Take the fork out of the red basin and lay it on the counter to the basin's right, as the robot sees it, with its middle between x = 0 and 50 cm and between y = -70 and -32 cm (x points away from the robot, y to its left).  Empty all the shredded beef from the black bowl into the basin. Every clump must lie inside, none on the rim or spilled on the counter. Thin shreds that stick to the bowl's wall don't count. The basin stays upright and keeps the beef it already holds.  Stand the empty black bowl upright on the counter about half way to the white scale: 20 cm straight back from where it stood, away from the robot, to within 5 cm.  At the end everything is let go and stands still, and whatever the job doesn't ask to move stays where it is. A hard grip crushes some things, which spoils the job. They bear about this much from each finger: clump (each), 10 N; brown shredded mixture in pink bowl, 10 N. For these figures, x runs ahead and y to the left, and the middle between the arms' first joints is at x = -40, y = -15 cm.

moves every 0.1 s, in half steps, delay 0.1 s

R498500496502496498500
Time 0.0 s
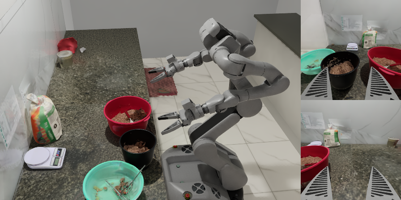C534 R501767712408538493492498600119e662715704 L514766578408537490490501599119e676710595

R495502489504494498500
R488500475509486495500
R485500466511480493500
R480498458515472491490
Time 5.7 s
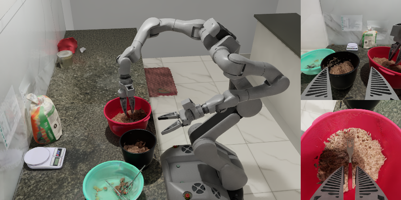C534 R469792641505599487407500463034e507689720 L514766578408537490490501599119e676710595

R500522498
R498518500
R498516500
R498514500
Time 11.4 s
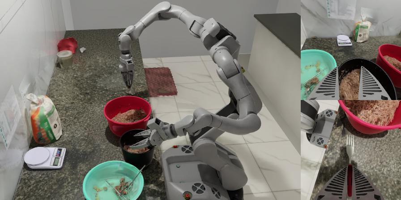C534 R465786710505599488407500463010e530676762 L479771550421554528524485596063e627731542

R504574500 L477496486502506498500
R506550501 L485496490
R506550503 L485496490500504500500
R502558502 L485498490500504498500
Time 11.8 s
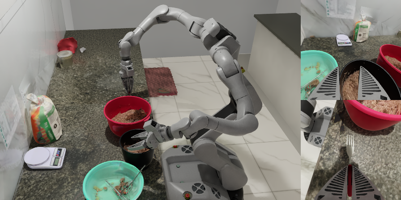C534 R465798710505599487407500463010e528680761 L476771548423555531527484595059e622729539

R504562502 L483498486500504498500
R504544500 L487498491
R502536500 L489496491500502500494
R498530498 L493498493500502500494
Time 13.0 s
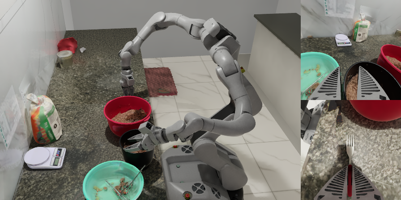C534 R465816710505599487407500462010e526690758 L472771544425556535530482594053e617724534

R498508502 L494498497
R496502500 L496496500
R498498498
R498498496
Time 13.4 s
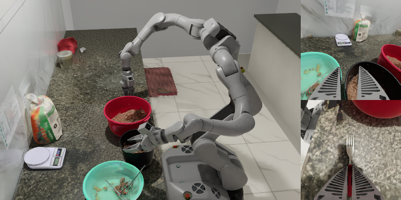C534 R465817711505599488407500463010e526691757 L471771544425556535531482594053e616723534

R496498496
R498498498
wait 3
R500498498500500500525 L500508500
R500500498500500500525 L500516500
R498486500500500500520 L500522498
R498474502 L500524498
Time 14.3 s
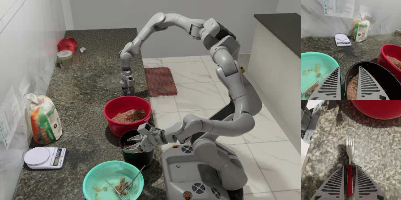C534 R465817710505599487407500463031e526690758 L470772544425556536531482593053e616724534

R501450506 L502532498
R503432510 L502540496
R501444512 L502534496
R502446520 L502530496
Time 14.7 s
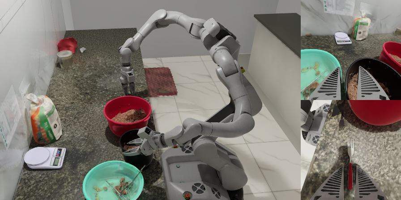C534 R466807710505599487407500462033e528686760 L470778544425556536531482593053e616725535

R509440529 L500534498
R507436529 L502534498
R505446527e530488525 L502524496
R505458527e526492521 L502516496
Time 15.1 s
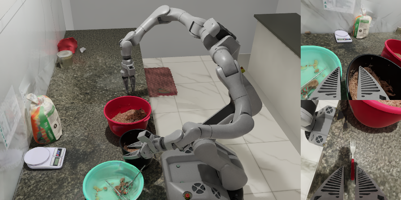C534 R467796715505599487407500462033e532682764 L470784544425556536531482593053e616726535

R508468523 L502512498
R506472519 L502510498
R507478513 L502510498
R507482511 L502510498
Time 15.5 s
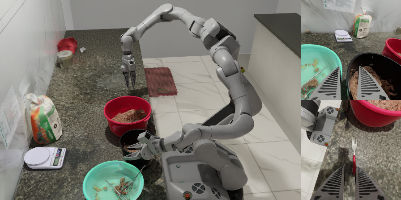C534 R468790718505599487407500463033e536680767 L470785544425556536531482593053e616727536

R507486511 L502510498
R505488509e506480503 L502510496
R505490507e504478500 L502512496
R494482501 L502512498
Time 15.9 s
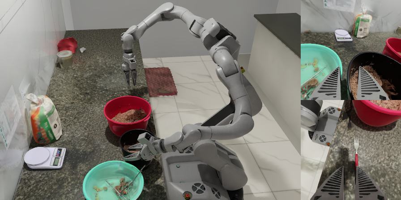C534 R469788721506599488407501463033e537679768 L470787544425556536531482593053e616727536

R498486504 L502510498
R504490504 L502510498
R506494505 L502508498
R506498503 L502506498
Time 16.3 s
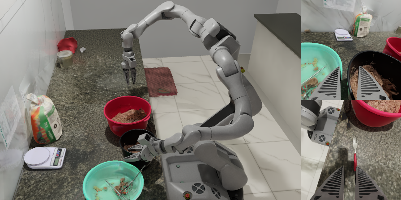C534 R468786721505599487407500463033e538677768 L470788544425556536531482593053e616728536

R506500501e500490500 L502504496
R506500501e500490500 L502504498
R498496496
hold
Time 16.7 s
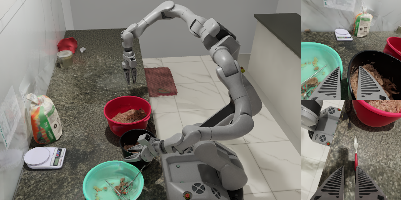C534 R469786721505599488407500463033e538676768 L471788544425556536531482593053e616728536

hold
hold
hold
hold
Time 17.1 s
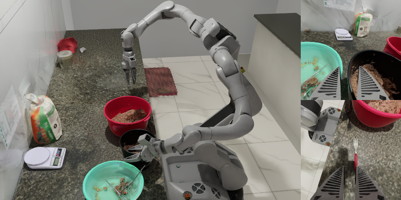C534 R469786721505599487407500463033e538676768 L471788544425556536531482593053e616728536

hold
L500500498500500498460
L500500498500500498460
L498500500500500500467
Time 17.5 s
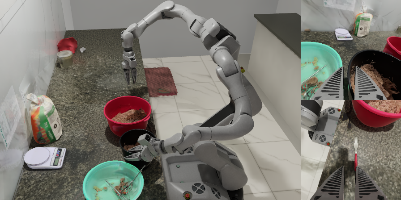C534 R469786721505599487407500463033e538676768 L471788544425556536531482593024e616728536

L500500500500500500485
L500500500500500500486
L500500500500500500486
L500494502
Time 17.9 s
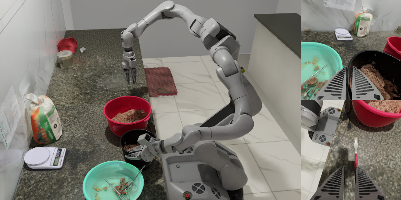C534 R469786721505599487407500463033e538676768 L471788544426556536531482593015e616727536

L500486502
L493462507496502502490
L487440511491504505490
L472416523485508513490
L461406528478508516490
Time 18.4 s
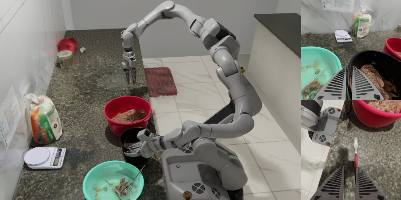C534 R469786721505599487407500463033e538676768 L469781545425557534533487594015e615726535

L452402537472510517490
L447404543470512519490
L446408555470512521490
L444410559468512523490
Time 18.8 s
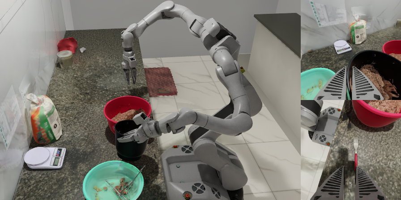C534 R469786721505599487407500463033e538676768 L460765553421554529539508592015e612723533

L445414567469512525490
L445414569469512525490
L449420567474510523490
L454426558476510522490
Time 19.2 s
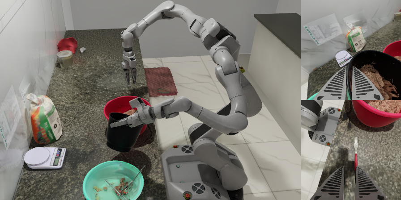C534 R469786721505599487407500463033e538676768 L450752566416548524543533584014e605721531

L468446539484506517490
L477456526489504511490
L489472513495502508490
L494480503
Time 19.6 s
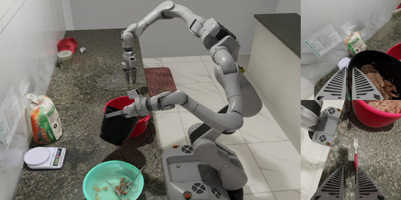C534 R469786721505599487407500463033e538676768 L445745573413544523543544579014e600719530

L496486500
L498486502
L498486502
L496488502
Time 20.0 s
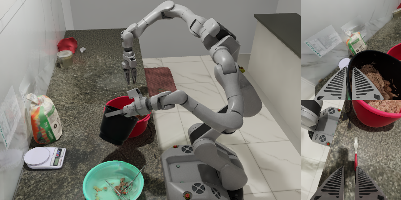C534 R469786721505599487407500463033e538676768 L445744573413543523543544579014e599719530

L498492502
L498494500
L500496500
hold
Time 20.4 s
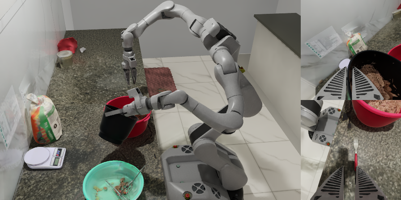C534 R469786721505599487407500463033e538676768 L445743573412542523542545579014e599719530

hold
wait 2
L495494510496502502490
L490488519493502505490
L480474538487504511490
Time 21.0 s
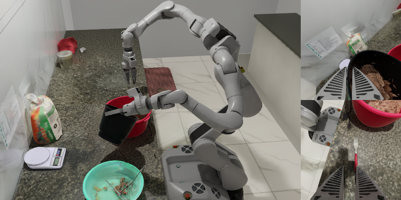C534 R469786721505599487407500463033e538676768 L444742574412542523542547578014e598719530

L473464552482506516490
L480468538487506513490
L480468538487506513490
L477472552482506516490
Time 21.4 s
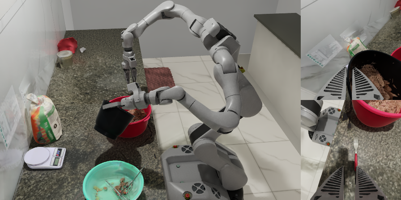C534 R469786721505599487407500463033e538676768 L440738583410537522541557571014e593718529

L476466558482508518490
L476464558480508520490
L478470562478508522490
L483472553484506520490
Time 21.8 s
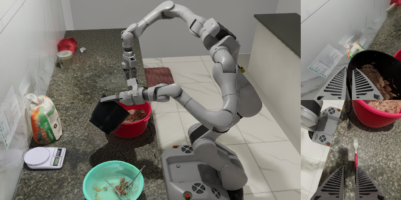C534 R469786721505599487407500463033e538676768 L436735595407529523537571560014e586717530

L485474553484506522490
L488482563479508524490
L491484549484508517490
L494480542486506521490
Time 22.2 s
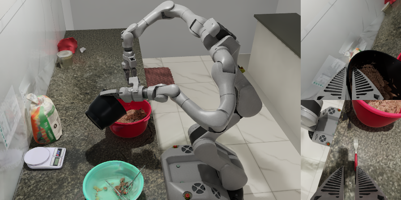C534 R469786721505599487407500463033e538676768 L434733608405519525530582548014e580718532

L499490552481506524490
L509498555479508524490
L512490543481508524490
L517496532484506522490
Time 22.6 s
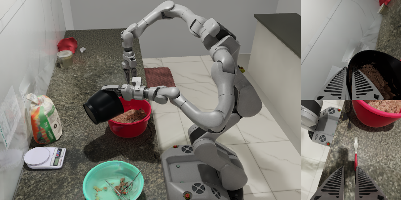C534 R469786721505599487407500463033e538676768 L435731619405507529518592536014e576720533

L522502524484506519490
L522504518486504517490
L523506514488504517490
L523508514488504515490
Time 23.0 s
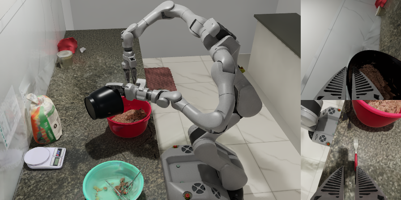C534 R469786721505599487407500463033e538676768 L440730625406497534506596526014e576722534

L525508513488504515490
L525504513488504515490
L525504513488504515490
L525504513488504515490
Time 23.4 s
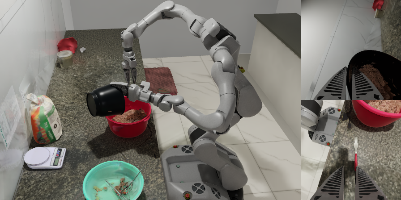C534 R469786721505599487407500463033e538676768 L446731629408490538497598518014e578722534

L525506511488504517490
L525506511488504517490
L525508509490504515490
L525508509490504515490
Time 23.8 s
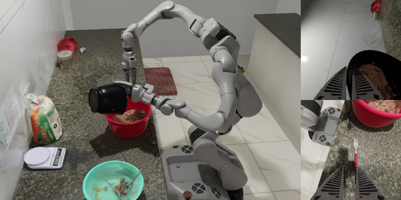C534 R469786721505599487407500463033e538676768 L451731633411482543485598511014e579723534

L527510509490504515490
L527512509490504515490
L527514509490502515490
L523516506490502515490
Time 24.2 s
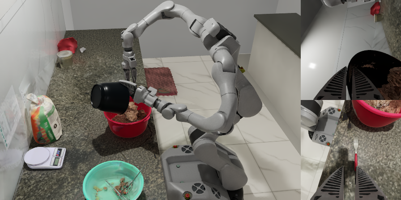C534 R469786721505599487407500463033e538676768 L457731636416475547474596505014e580724534

L518516504493502511490
L514514501493502509490
L508510499496500504490
L506510499498500504490
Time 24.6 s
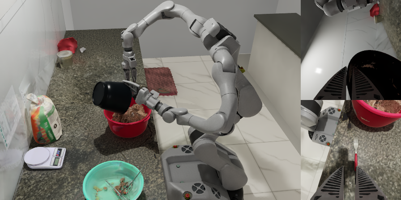C534 R469786721505599487407500463033e538676768 L461732638419470551466594502014e581726535

L508510499497500506490
L508512499495500506490
L506512501
L504510498
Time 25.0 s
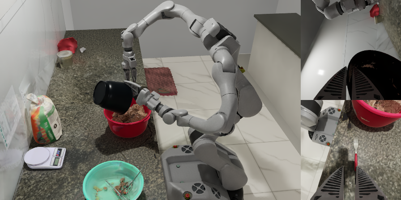C534 R469786721505599487407500463033e538676768 L463733639421468552463593500014e581726535

L502508498498498504490
L504508498497498506490
L501508494
L497506492
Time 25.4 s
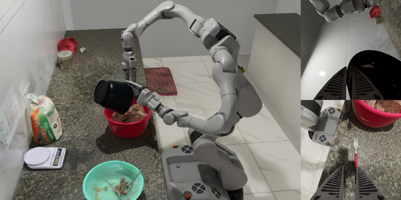C534 R469786721505599487407500463033e538676768 L465734640422467553460592499014e581727536

L495506491
L495506491
L497504492
L497504492
L499504494
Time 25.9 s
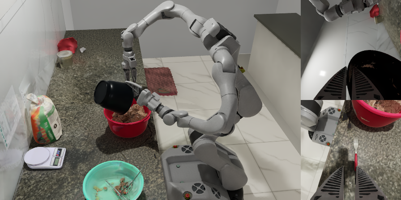C534 R469786721505599487407500463033e538676768 L464734639422467553460592499014e581728536

L498502496
hold
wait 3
L496498498500500496490
L492496497503498492490
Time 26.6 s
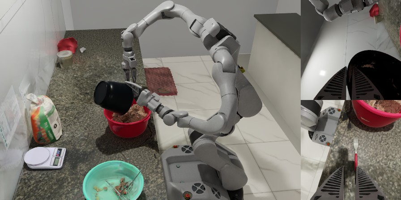C534 R469786721505599487407500463033e538676768 L464735639421467552461592499014e581728536

L485488492510494485490
L479486486514490479490
L474482477517488474490
L469482471519486470490
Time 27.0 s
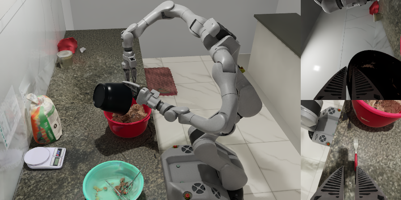C534 R469786721505599487407500463033e538676768 L460733636415474546472596503014e582726535

L468482461519486470490
L466484454521486470490
L465488448521486472490
L465490444523486472490
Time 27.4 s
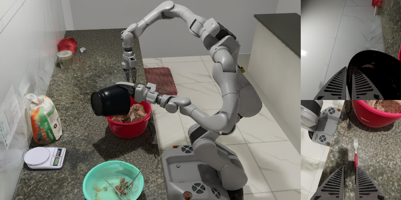C534 R469786721505599487407500463033e538676768 L452730627406488533492599515014e583724534

L479494466514492483490
L481496468514494485490
L473500451518490478490
L480498462514492483490
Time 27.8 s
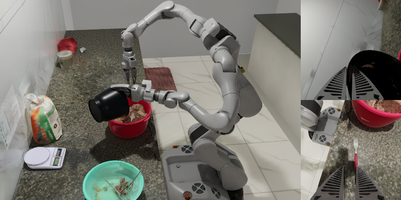C534 R469786721505599487407500463033e538676768 L446729616403498525505596527014e583722532

L481502464516492485490
L475504451520490480490
L478502458516492483490
L480506460518492486490
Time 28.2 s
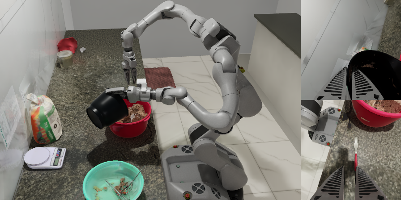C534 R469786721505599487407500463033e538676768 L441730606402508518514591538014e584721532

L475514447522490482490e507518507
L479516452518490484490
L481524454518492484490
L477526447522490482490
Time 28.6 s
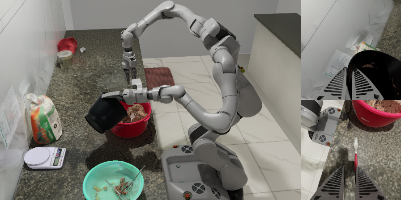C534 R469786721505599487407500463033e538676768 L437732596402517513521584550014e585723533

L479522450520490486490
L481524452520492486490
L479526446522490484490
L481526452520490486490
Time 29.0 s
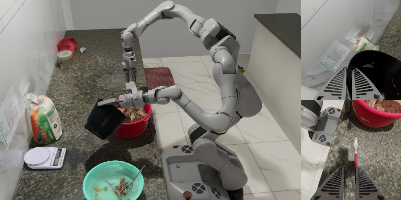C534 R469786721505599487407500463033e538676768 L433738585404526509526574563014e585725534

L481526454521492488490
L481532448523490486490
L482530456521492488490
L484530456521492488490
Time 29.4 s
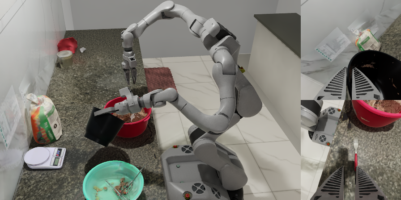C534 R469786721505599487407500463033e538676768 L429744573406535506527561574014e584728535

L483532450525490486490
L486528458521490488490
L486528460523490490490
L486534454527490489490
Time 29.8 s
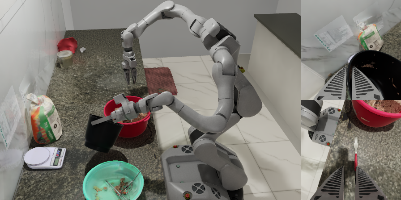C534 R469786721505599487407500463033e538676768 L426751563409542505526547584014e582730537

L488530463523492490490
L489530467523492490490
L490538461529488489490
L491528471523492492490
